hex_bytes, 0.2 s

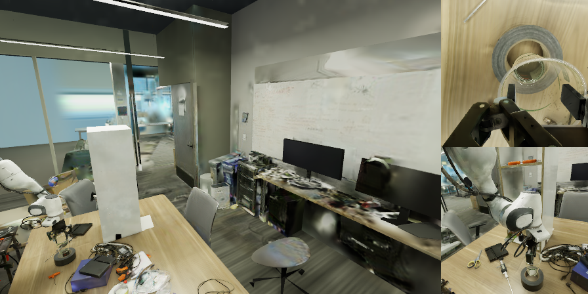R -1127 989 1260, 1 100 -1, 72 0 69, 52. Camera 1152, 0 24 97, 100 0 0

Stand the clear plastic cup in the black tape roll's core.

8007F97FE800800800596
